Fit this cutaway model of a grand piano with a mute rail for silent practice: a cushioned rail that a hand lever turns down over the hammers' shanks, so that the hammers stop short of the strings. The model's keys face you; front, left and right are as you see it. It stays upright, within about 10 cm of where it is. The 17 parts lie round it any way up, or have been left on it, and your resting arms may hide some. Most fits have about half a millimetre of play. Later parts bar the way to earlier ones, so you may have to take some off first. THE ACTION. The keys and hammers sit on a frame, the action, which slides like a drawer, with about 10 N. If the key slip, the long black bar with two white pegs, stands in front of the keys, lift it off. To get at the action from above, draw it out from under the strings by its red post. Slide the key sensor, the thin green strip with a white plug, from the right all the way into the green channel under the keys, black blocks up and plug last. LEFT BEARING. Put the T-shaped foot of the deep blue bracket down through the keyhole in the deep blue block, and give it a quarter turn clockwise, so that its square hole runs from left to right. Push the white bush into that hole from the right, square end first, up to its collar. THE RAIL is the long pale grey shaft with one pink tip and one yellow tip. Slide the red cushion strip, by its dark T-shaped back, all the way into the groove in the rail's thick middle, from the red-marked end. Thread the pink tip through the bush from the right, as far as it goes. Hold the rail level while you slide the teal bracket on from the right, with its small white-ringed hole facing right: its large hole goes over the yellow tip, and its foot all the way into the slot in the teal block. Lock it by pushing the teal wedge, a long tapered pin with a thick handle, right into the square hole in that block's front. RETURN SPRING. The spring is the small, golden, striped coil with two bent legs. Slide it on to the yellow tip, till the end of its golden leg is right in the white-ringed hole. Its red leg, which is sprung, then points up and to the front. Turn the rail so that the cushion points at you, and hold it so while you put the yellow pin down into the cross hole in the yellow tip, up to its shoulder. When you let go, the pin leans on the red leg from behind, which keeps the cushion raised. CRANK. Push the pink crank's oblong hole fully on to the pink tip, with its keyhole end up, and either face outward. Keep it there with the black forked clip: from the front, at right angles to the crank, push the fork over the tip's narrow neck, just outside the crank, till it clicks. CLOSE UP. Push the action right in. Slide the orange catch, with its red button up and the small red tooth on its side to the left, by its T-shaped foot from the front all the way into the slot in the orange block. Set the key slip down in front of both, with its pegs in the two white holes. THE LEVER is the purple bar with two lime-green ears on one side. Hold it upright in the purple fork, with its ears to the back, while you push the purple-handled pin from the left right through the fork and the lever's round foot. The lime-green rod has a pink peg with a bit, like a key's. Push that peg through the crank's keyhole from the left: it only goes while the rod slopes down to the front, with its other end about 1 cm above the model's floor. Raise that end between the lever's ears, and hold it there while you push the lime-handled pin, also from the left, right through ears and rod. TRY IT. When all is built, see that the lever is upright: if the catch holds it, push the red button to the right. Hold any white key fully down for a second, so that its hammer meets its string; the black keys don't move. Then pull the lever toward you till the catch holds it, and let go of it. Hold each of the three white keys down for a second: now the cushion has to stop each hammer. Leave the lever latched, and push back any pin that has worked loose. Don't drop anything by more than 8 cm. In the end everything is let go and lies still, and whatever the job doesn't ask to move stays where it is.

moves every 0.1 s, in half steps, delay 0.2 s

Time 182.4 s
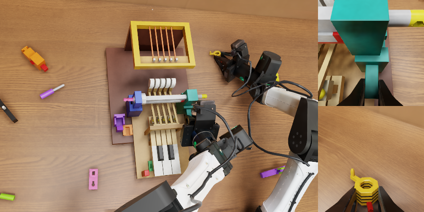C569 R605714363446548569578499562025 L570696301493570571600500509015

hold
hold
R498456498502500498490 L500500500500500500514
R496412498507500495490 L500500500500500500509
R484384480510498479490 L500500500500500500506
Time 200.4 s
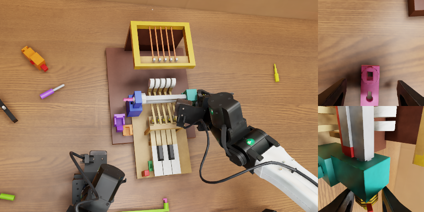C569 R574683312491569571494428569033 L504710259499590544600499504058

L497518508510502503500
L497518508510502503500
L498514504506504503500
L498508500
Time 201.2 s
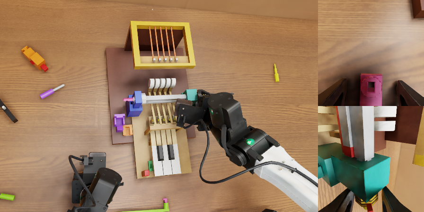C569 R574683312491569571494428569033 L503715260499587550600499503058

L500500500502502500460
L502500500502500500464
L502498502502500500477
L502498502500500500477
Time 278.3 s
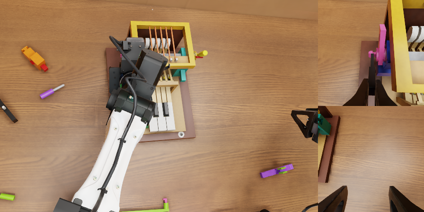C569 R633656297475577558597516520050 L520676328492572569599501511008

L500506500
L498506496
L498506496
L498506496
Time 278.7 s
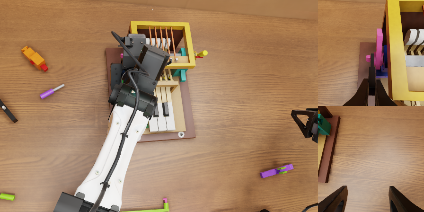C569 R633656297475577558597516520050 L521675330492573568599501511008

L498506496
L498506496
hold
hold
hold
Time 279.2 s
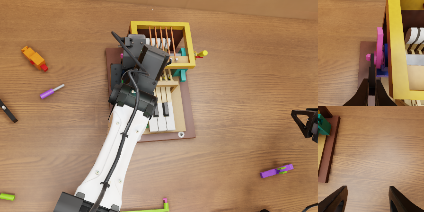C569 R633656297475577558597516520050 L520676329492574567599502511008

L500504502
L499506506
L499508510
L499504512
L499502514
L499506514
L496510516
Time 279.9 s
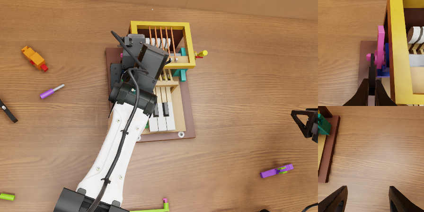C569 R633656297475577558597516520050 L520677330491574566599502511008

L495512514
L495512512
L493512511500500502493
L495512510
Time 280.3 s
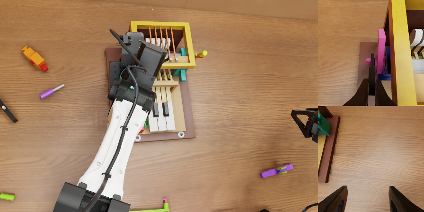C569 R633656297475577558597516520050 L520678332492574567599501511008

L495512510
L495512510
L493512509
L500504502
L507496495502502500493
L506496497
L506496497
L506496497
L506496497
L506496497
L506498497
L504498496
L502498496
L502498496
L500498496
L500498496
hold
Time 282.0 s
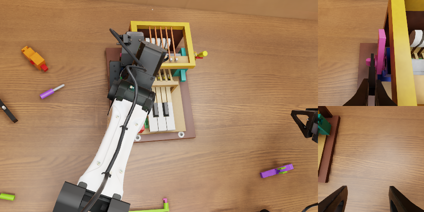C569 R633656297475577558597516520050 L520678332492574567599501511008

hold
hold
hold
hold
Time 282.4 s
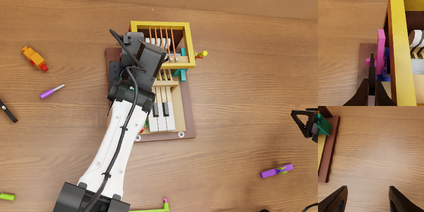C569 R633656297475577558597516520050 L520678332492574567599501511008

hold
hold
L500498500500500502514
L500498500500500502509
L500498500500500500506
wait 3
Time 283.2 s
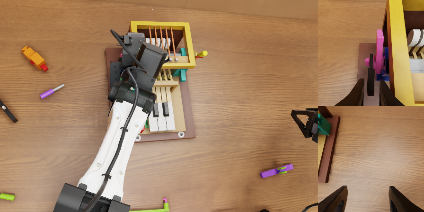C569 R633656297475577558597516520050 L520678332492573567599501510017

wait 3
L490480481498498500500
L480460462498496500500
L437460465498488500500
L398478475496482500500
L364514478488476503500
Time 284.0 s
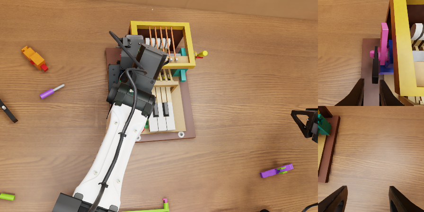C569 R633656297475577558597516520050 L518672327491574566599502511017

L358534473484478502500
L369536466484480500500
L373530463484482500500
L378528455484482498500
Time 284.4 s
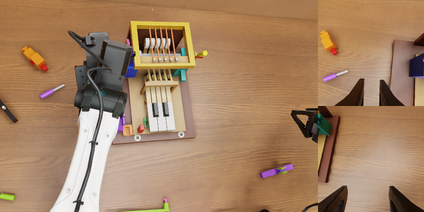C569 R633656297475577558597516520050 L493674323479578559596505527017

L379530449484484496500
L384532440484484496500
L386532434485484494500
L393534427485482492500
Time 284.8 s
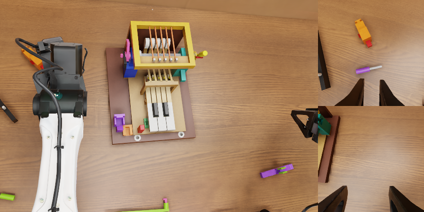C569 R633656297475577558597516520050 L470677315471582549591508540017

L398534421485482492500
L404532414485482490500
L409532408487482489500
L416530401489482487500
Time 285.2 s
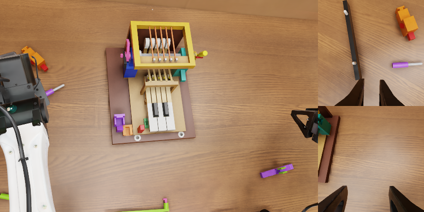C569 R633656297475577558597516520050 L451681302466586538585510552017

L422532395489480487500
L433532390490480485500
L439532387492480485500
L450532382494480483500
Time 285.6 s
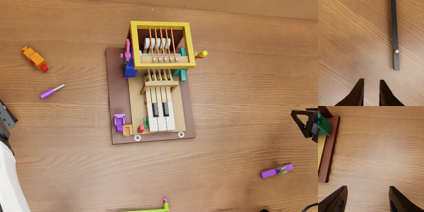C569 R633656297475577558597516520050 L435684284466590526576510565017

L456532379496480481500
L468532378496478481500
L477534377498478480500
L488542380502478480500
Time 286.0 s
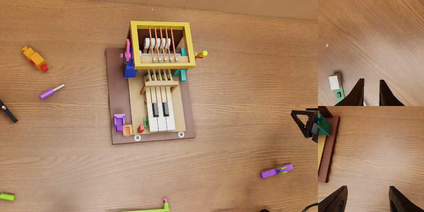C569 R633656297475577558597516520050 L426688265468593518566508575017

L492548383504478480500
L498560423504486484500
L496566463505494490500
L498564496505502492500
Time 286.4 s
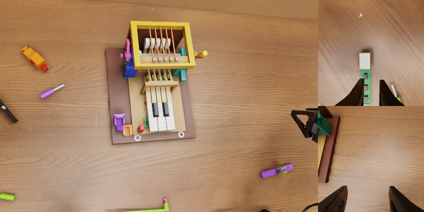C569 R633656297475577558597516520050 L422693243474596511552505585017

L504564502503502488500
L508546503503502488500
L508532501503500490500
L508524501505500492500
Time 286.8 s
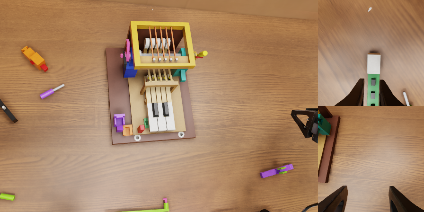C569 R633656297475577558597516520050 L420701240474596511552504586017

L508522501505500492500
L508522501503500492500
L508522501503500492500
L508518501503500494500
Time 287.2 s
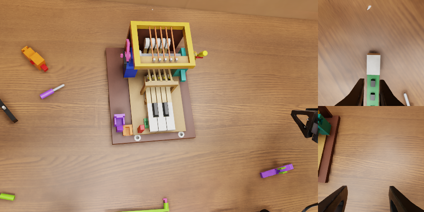C569 R633656297475577558597516520050 L420701240474596512552503586017

L506510501
L502504502
hold
hold
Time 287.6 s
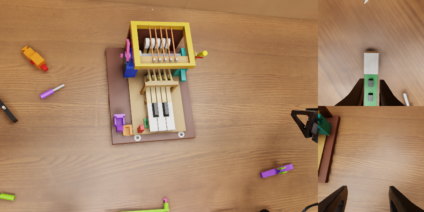C569 R633656297475577558597516520050 L421704240477596513552501586017

hold
hold
L498508500500500500539
L496514502500500498539
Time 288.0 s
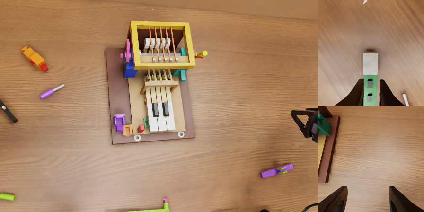C569 R633656297475577558597516520050 L421704241477596513552500586017

L496520502498500498518
L496522502
L496522504
L498522502
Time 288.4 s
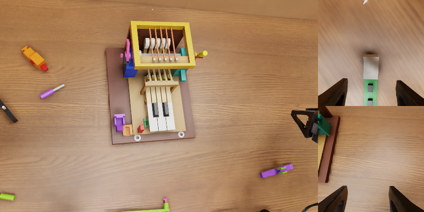C569 R633656297475577558597516520050 L420706241477596513552500586055

L498522502498500496500
L496522504
L494520503
L491518505
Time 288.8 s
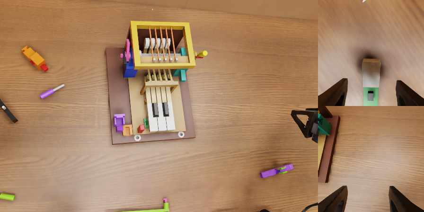C569 R633656297475577558597516520050 L419710241479597513552500586055

L493518505
L496520504
L500514502
L502508502
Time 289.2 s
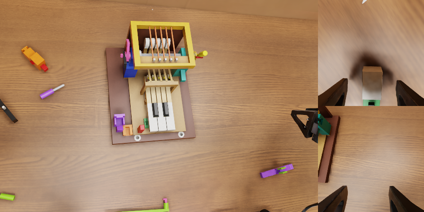C569 R633656297475577558597516520050 L417714242479597513552500586055

hold
hold
L502502502498500498460
L502502502498500498460
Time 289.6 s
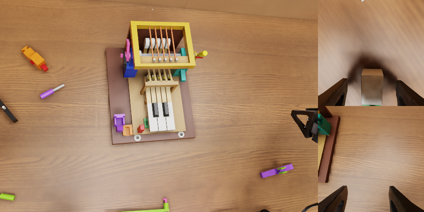C569 R633656297475577558597516520050 L417715242479597513552500586055

L502500502498500500466
L500498500498500500478
L500498500498500500479
L500498500498500500479
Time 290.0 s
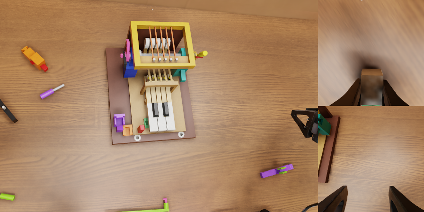C569 R633656297475577558597516520050 L418715242479597513552500586023

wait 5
L496498502
L496498502
L496498502
L496498502
L496498502
hold
hold
L496458516502506504490
L495418530503514508490
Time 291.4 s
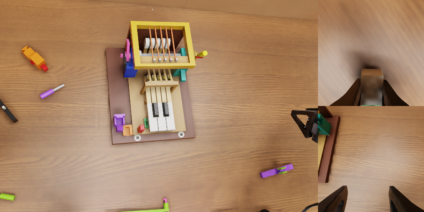C569 R633656297475577558597516520050 L418715242480597512552500586022

L511408569505534513490
L526412599508552517490
L563444607505566509490
L586466601502572502490
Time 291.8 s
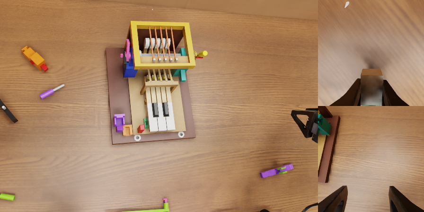C569 R633656297475577558597516520050 L421707248482598513561500580022

L597474597502574500490
L601476591504576500490
L606474585508578503490
L610474580508578503490
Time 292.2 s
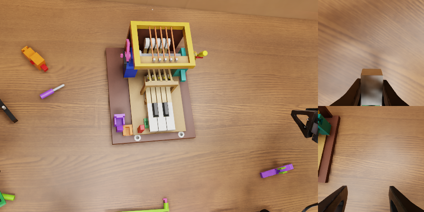C569 R633656297475577558597516520050 L439704266492598516589500546022

L620476569508580501490
L627482557508580499490
L630484546508580499490
L635486534508582497490
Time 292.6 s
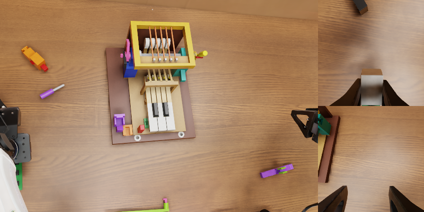C569 R633656297475577558597516520050 L458702278500598518600500504022

L641492517506582497490
L642496505505584494490
L644500489505584494490
L643504479503584494490
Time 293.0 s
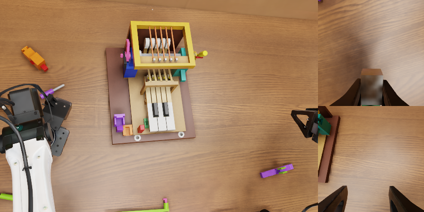C569 R633656297475577558597516520050 L481700284508598517592500460022

L641508462503586494490
L638512452503586492490
L629518439503586492490
L626522433503586490490
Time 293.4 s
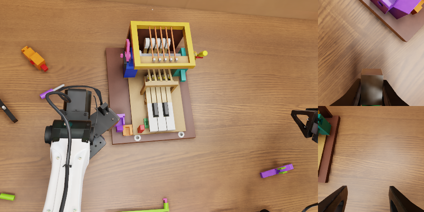C569 R633656297475577558597516520050 L502702281515598512568499426022

L612530427503582490490
L600534424503578490490
L567542439501556492490
L539548456499538492490
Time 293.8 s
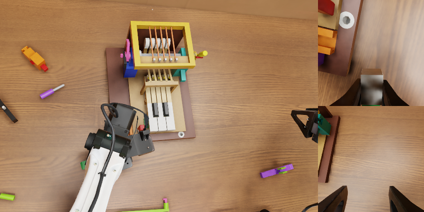C569 R633656297475577558597516520050 L522706271520598504527498404022

L515546471496520496490
L505542474494512495490
L502526480496506496490
L502516482496504496490
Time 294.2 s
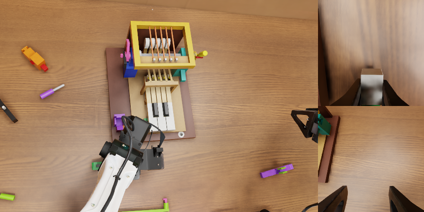C569 R633656297475577558597516520050 L529712267522597501509499400022

L502508484496504496490
L502506484496504496490
L502506484496504496490
L502506484496504496490
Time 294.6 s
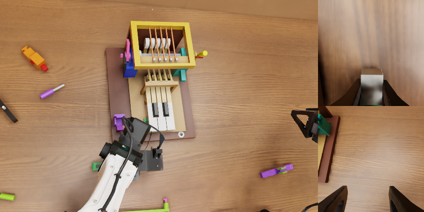C569 R633656297475577558597516520050 L529714267522598501508499400022

L503504488
L503502494
hold
hold
